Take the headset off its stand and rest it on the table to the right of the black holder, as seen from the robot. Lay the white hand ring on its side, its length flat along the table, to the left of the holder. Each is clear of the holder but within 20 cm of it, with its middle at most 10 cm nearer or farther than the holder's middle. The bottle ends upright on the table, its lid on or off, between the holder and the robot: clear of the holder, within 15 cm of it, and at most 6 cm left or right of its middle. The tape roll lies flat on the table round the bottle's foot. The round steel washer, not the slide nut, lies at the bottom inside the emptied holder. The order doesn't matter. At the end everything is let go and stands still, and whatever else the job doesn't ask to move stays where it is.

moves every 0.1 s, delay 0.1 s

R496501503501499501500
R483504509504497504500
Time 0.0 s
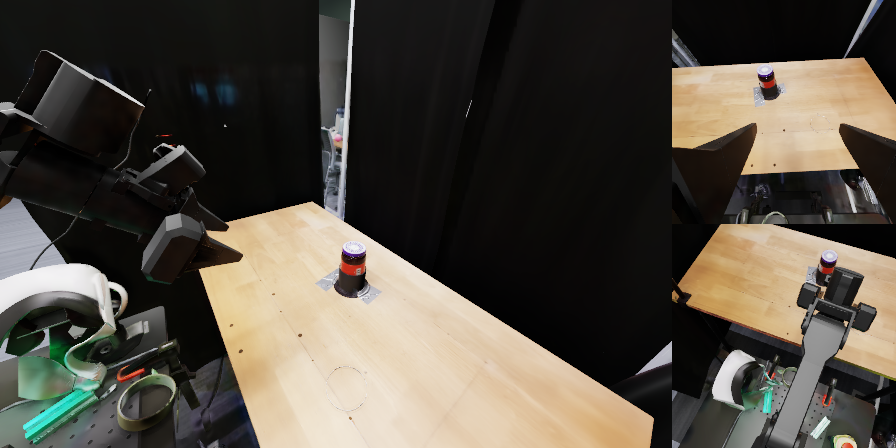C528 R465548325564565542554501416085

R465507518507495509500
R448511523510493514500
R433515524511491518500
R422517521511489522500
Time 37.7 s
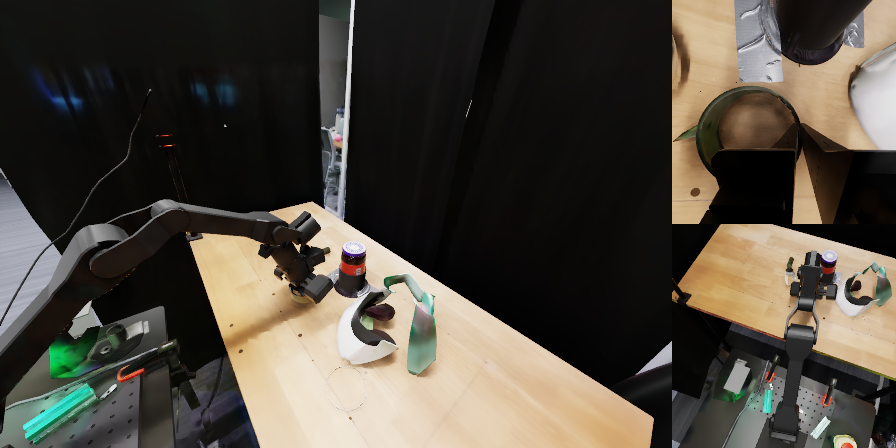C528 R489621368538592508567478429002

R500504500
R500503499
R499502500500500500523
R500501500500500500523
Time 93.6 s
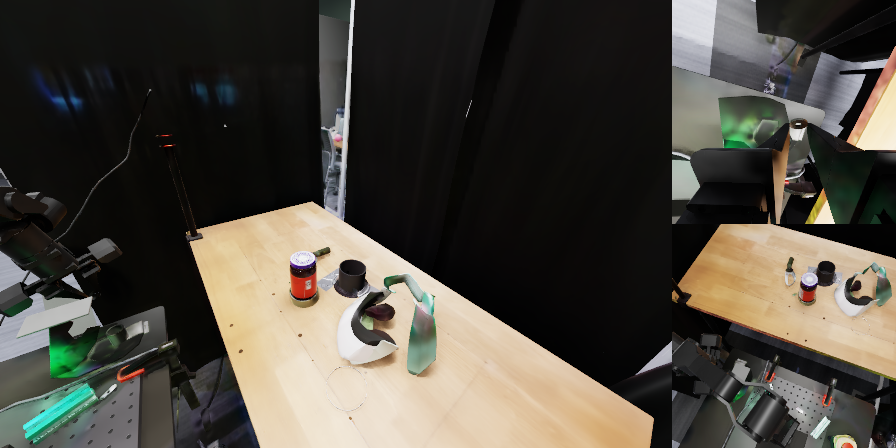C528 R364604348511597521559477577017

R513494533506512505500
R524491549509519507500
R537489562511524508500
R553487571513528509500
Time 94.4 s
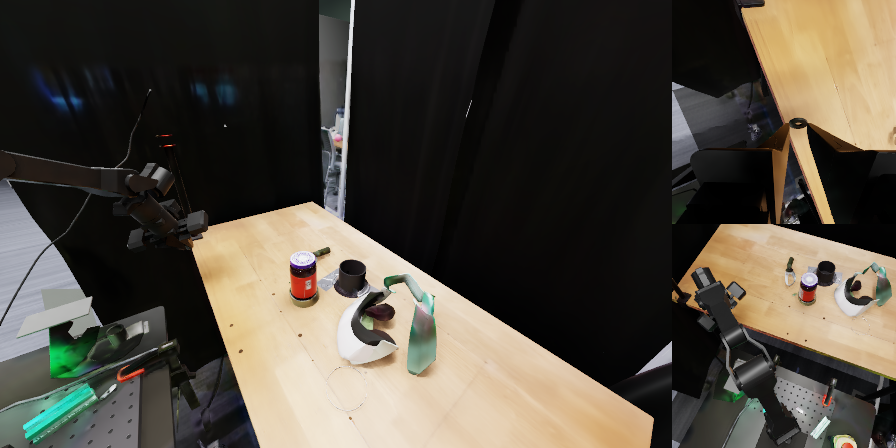C528 R402598394513589543596478517017

R638486538522534506500
R644487519522533505500
R643488499521531503500
R636490482519528502500
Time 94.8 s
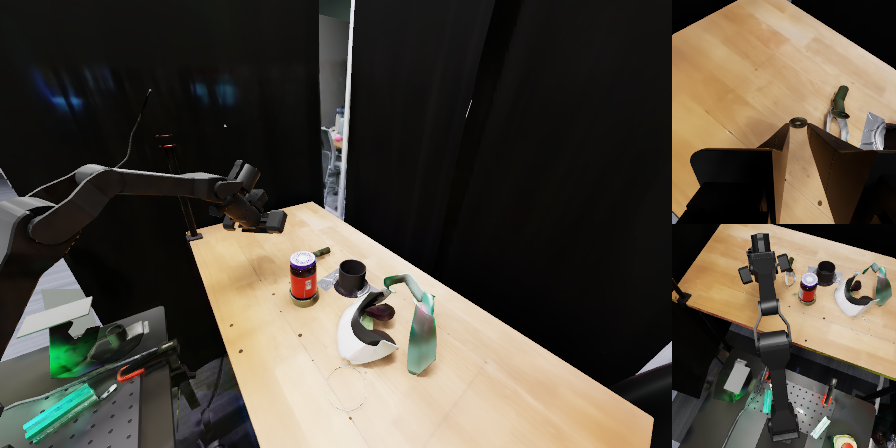C528 R458594409531576557593488465017

R624490470518525500500
R606492463516522499500
R584494463513517498500
R560496468509512499500
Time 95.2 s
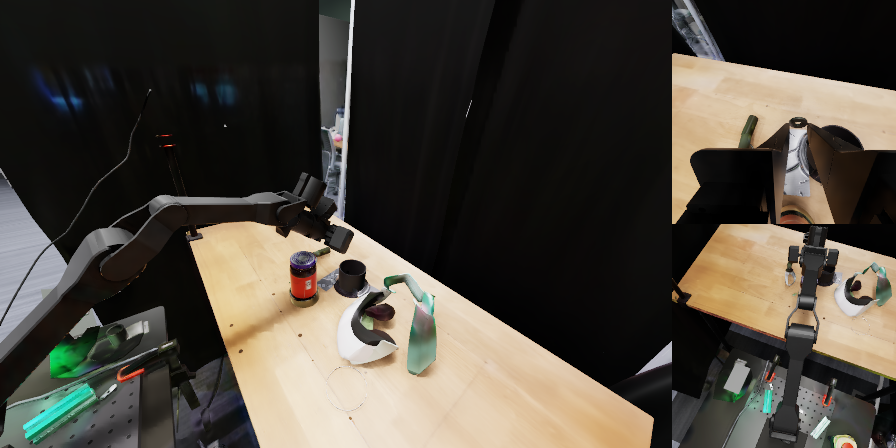C528 R506591398552562559575501434017

R534497481505507499500
R512499493502503500500
hold
R499499502
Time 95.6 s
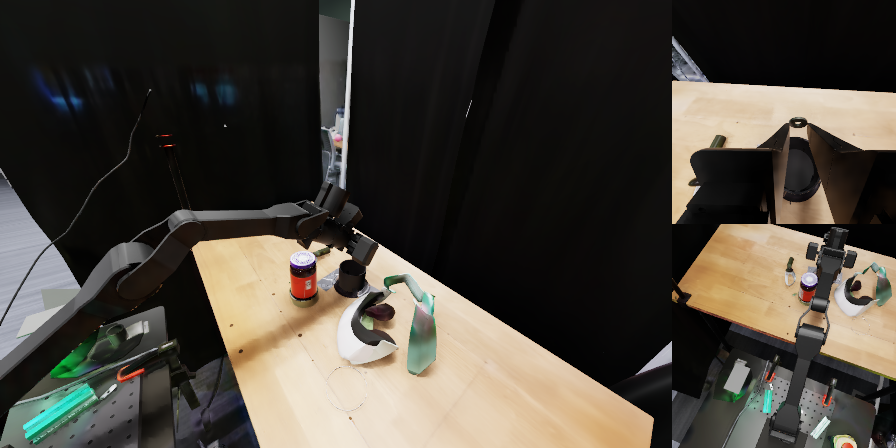C528 R519590391558557558569504427017

R500501501
hold
hold
hold
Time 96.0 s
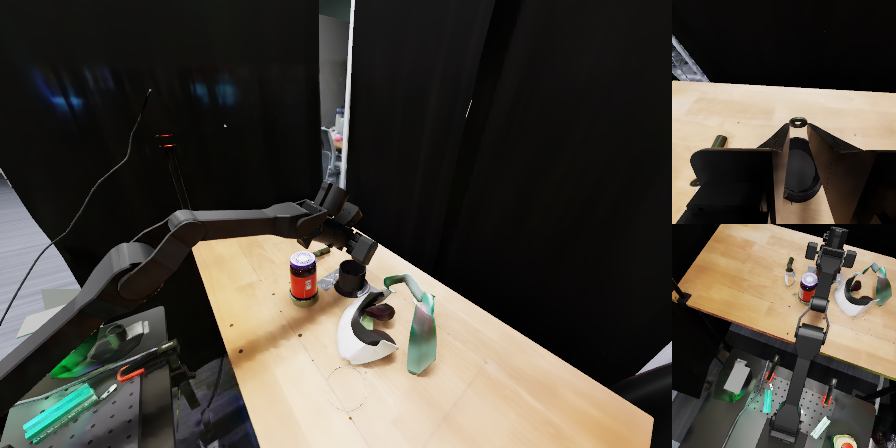C528 R519590392558557558569504428017

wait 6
R499505500
R500509500499500501500
R500513500
R500512500499500501500
R500514500498500501500
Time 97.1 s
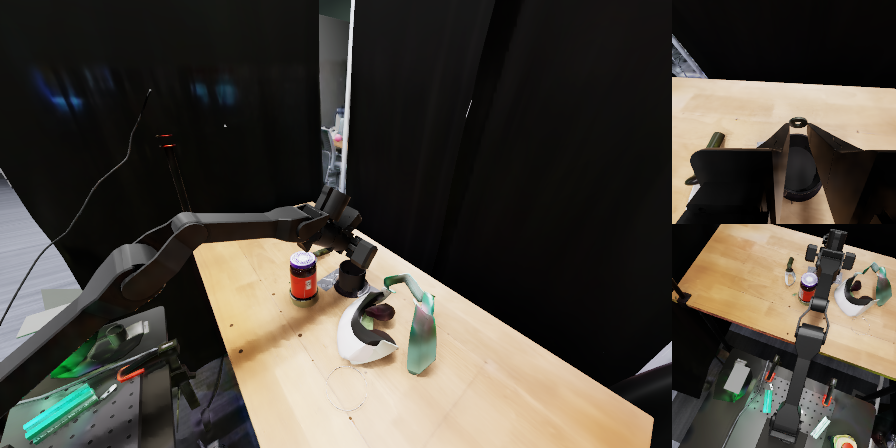C528 R519594391557559558569505427017

R500514500
R501513500499500502500
R501514500
R500514500499500502500
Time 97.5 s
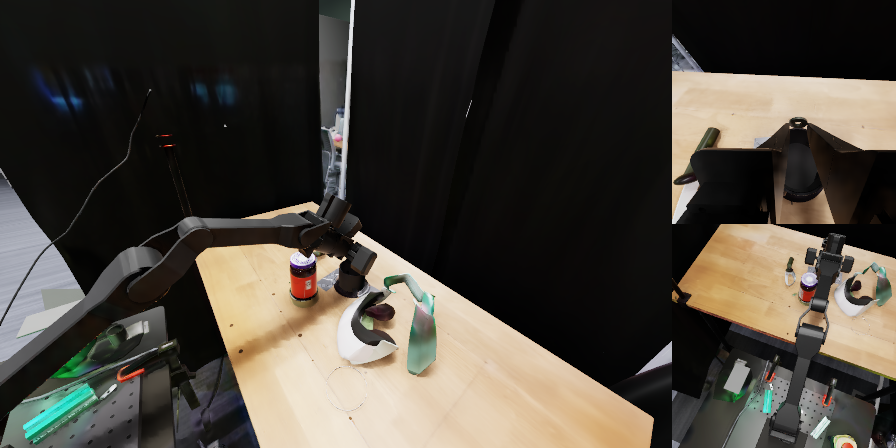C528 R519599391556561557569505427017

R500514500498500502500
R500514500
R501512500499500501500
R500513500
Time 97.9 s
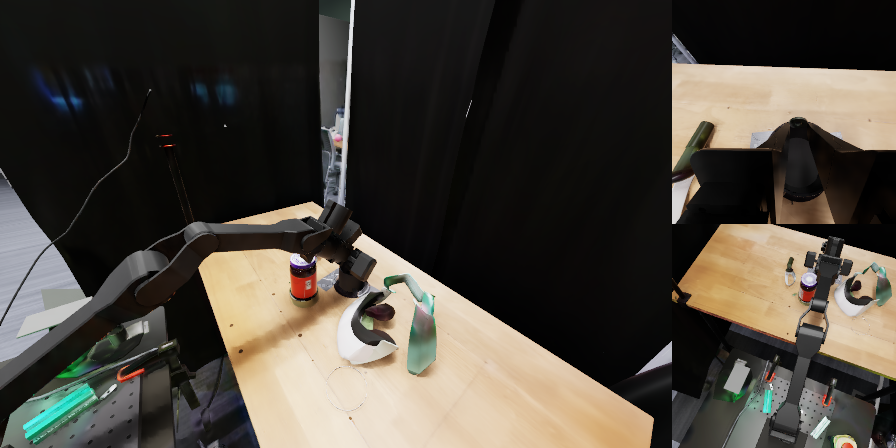C528 R519603391554563556569505427017

R500512500499500501500
R500511500
R500508500
R500506500
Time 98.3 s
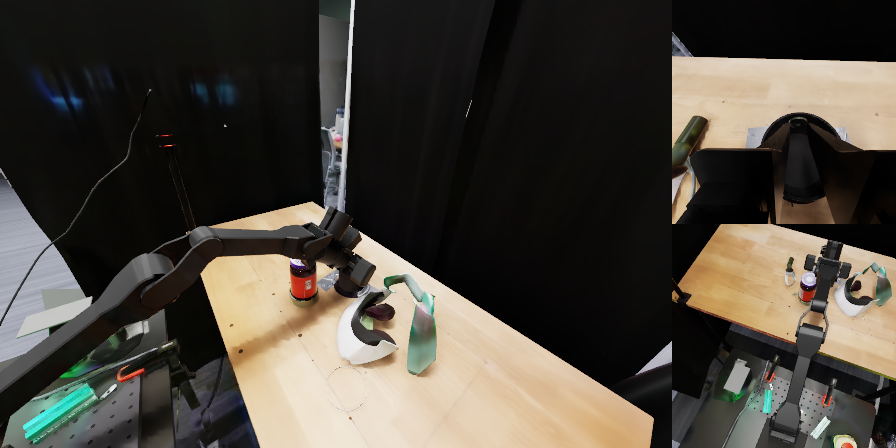C528 R518608391554564555568505427017

R500505500
R500504500
R500503500
hold
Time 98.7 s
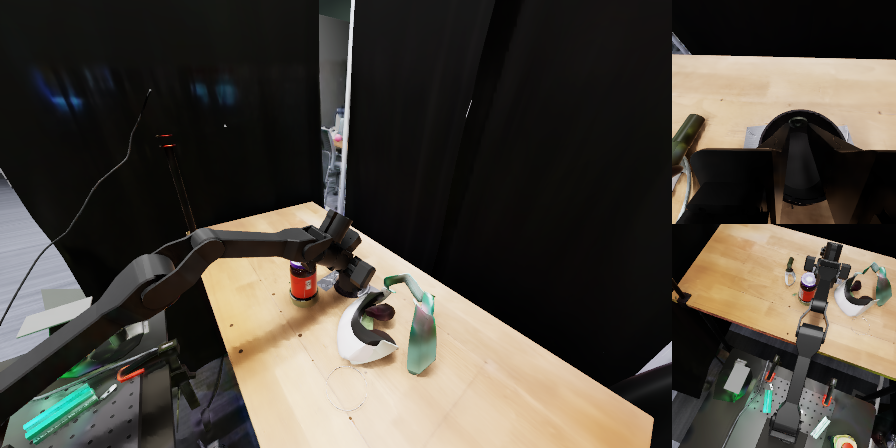C528 R519610391554564555568505427017

hold
R500501500500500500514
R500501500500499500510
R500499500500500500505
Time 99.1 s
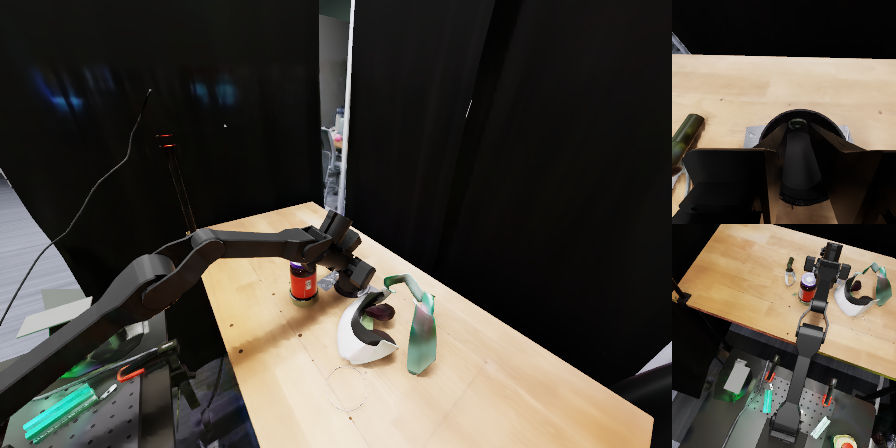C528 R518610392554564555569505427026

hold
hold
hold
hold
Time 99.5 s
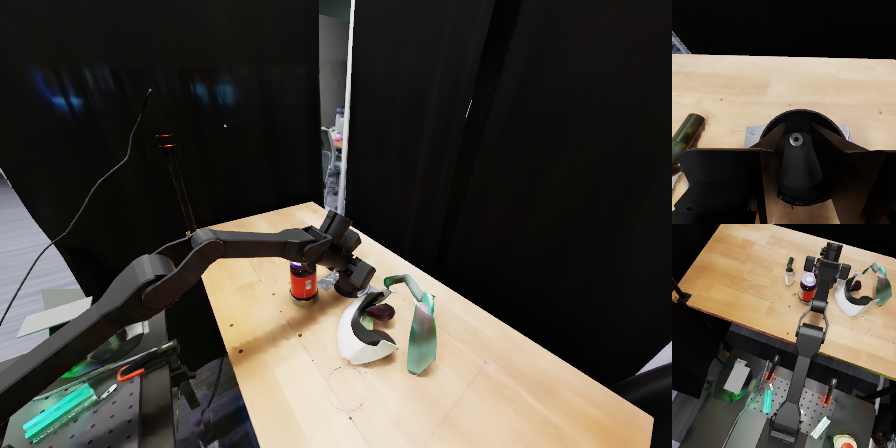C528 R518610391554564555569505427025

R500496500
R500490500501500499500
R499488500
R500488499501500498500
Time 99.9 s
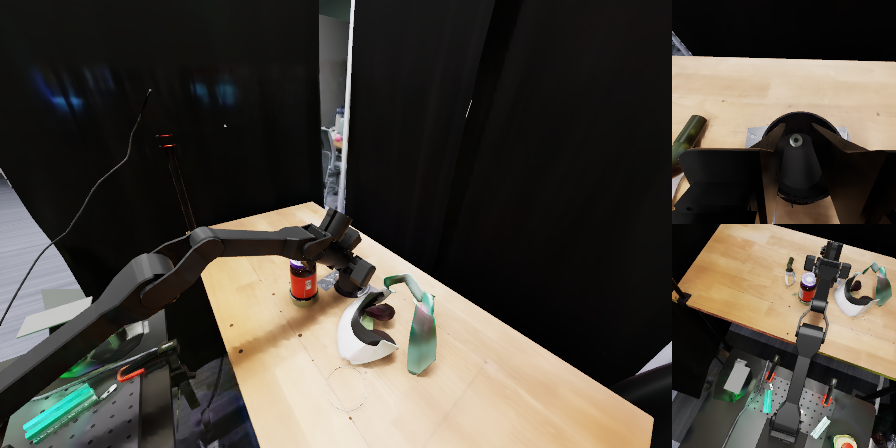C528 R518608391554563555569505427025

R500486499502500498509
R499486499502500498509
R499486499502500498522
R498485499501500498518
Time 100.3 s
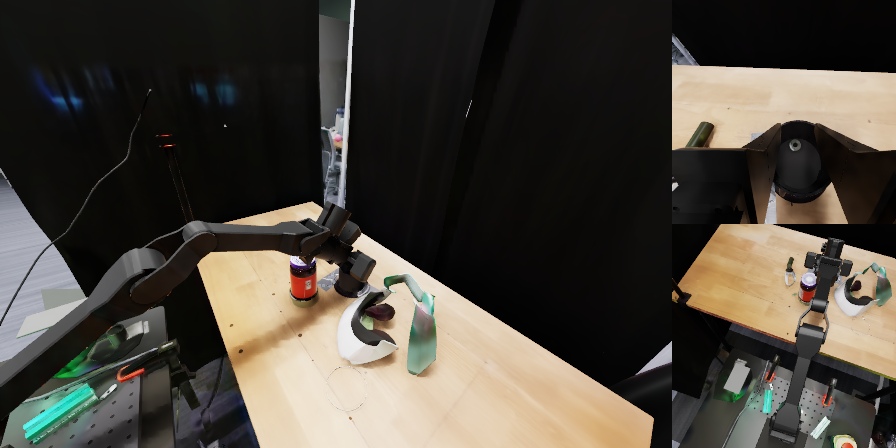C528 R518603391556561557569505427039

R498489500501500499508
R498489500502500498515
R499488499502500498518
R499490499501500499508
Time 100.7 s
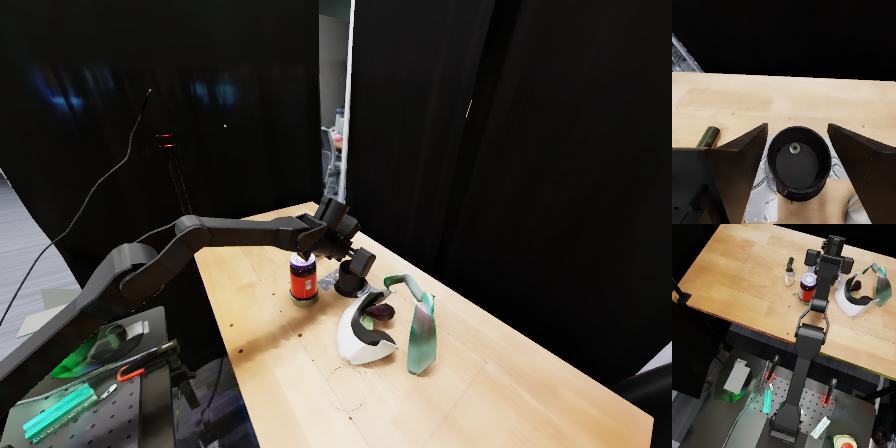C528 R518598391557558558569505428067

R499488499501500499514
R499487499502500498517
R499490499501500498508
R499496500
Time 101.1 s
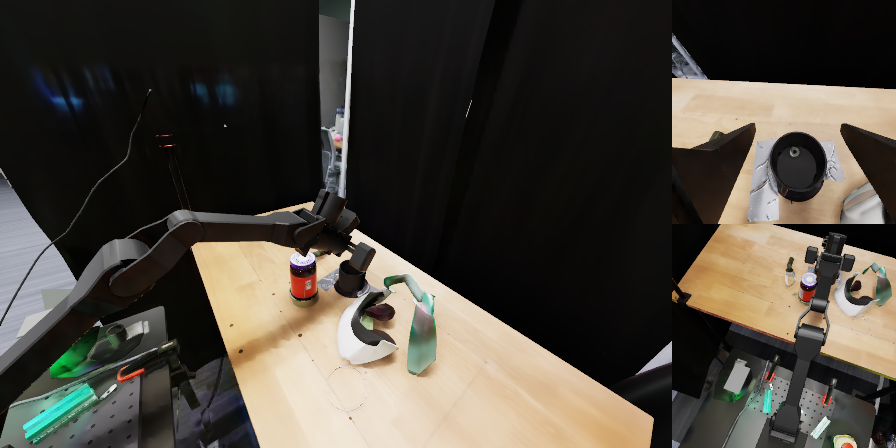C528 R518593391558556559569504428087

hold
hold
hold
hold
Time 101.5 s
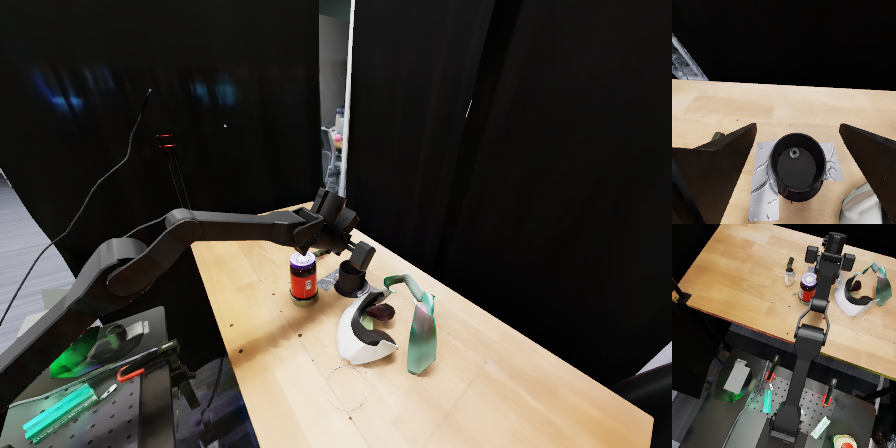C528 R518593391558555559569504428086

hold
hold
hold
hold
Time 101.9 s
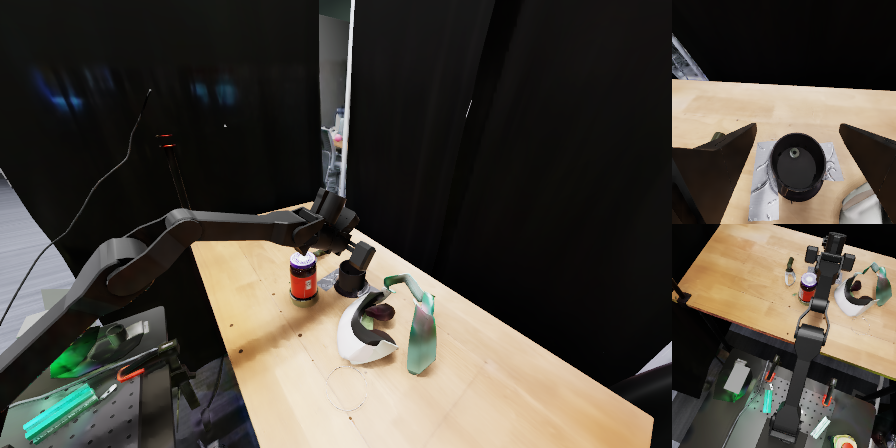C528 R518593391559555559569504428086

hold
hold
hold
hold
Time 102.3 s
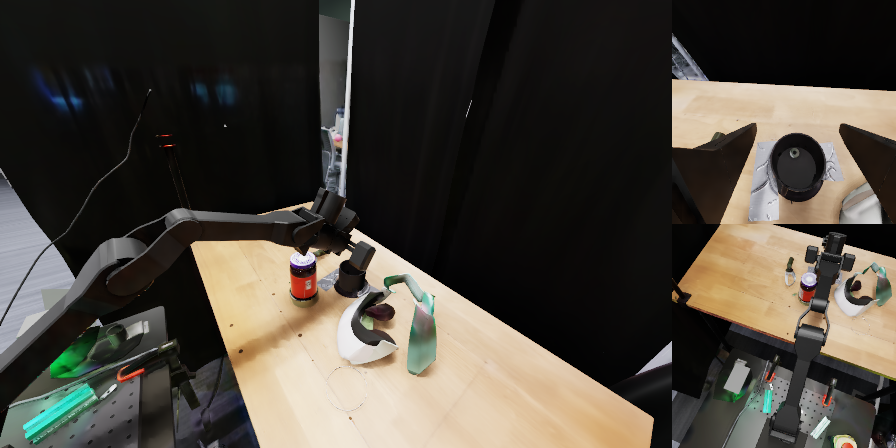C528 R518593391559555559569504428086

hold
hold
hold
hold
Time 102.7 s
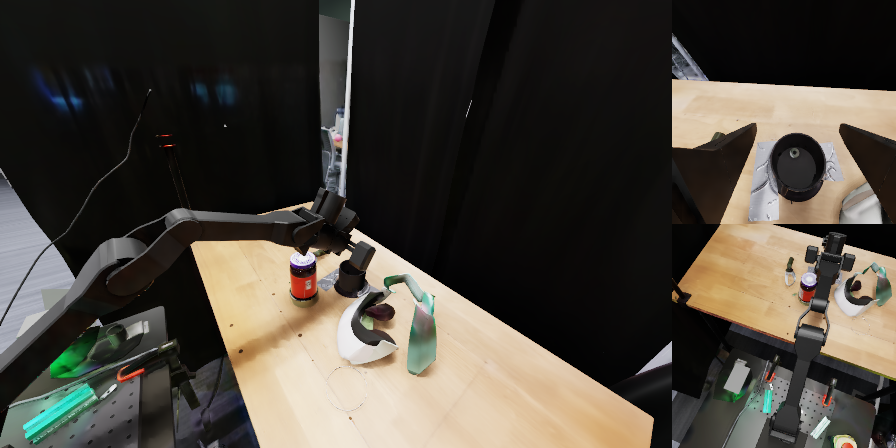C528 R518593391559555559569504428086

done
